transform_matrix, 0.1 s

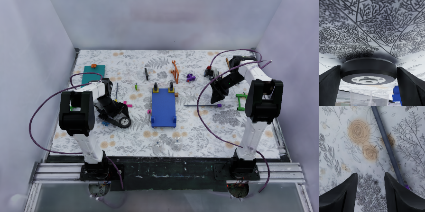R 344 -228 84, -7 66 -75, 83 -38 -41, 31. L 256 233 15, -14 -22 -97, 85 -52 -1, 63. Camera -194 36 937, 50 1 -86, 0 -100 -1
right matrix: 0.557 0.828 -0.066 0.344 0.645 -0.380 0.663 -0.228 0.524 -0.412 -0.745 0.084; gripper: 0.031
left matrix: 0.501 0.854 -0.140 0.256 0.826 -0.520 -0.218 0.233 -0.260 -0.007 -0.966 0.015; gripper: 0.063

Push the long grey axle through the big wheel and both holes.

right matrix: 0.317 0.948 -0.018 0.350 0.598 -0.185 0.780 -0.220 0.736 -0.258 -0.626 0.086; gripper: 0.032
left matrix: 0.501 0.854 -0.141 0.255 0.826 -0.520 -0.218 0.233 -0.260 -0.007 -0.966 0.015; gripper: 0.023
